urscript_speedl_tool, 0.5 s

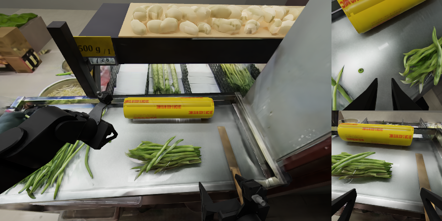R 150 395 77, -17 48 86, 98 0 19, 99. L -157 398 215, 33 88 35, 86 -12 -50, 22. Camera 523, 2 79 62, 100 -3 0

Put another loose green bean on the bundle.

speedl(in_tool([0.000, 0.000, 0.000, 0.00, 0.00, 0.00]), a=5) # right
rq_move(0) # right
speedl(in_tool([-0.037, -0.109, -0.032, 0.10, -0.01, -0.05]), a=5) # left
rq_move(199) # left
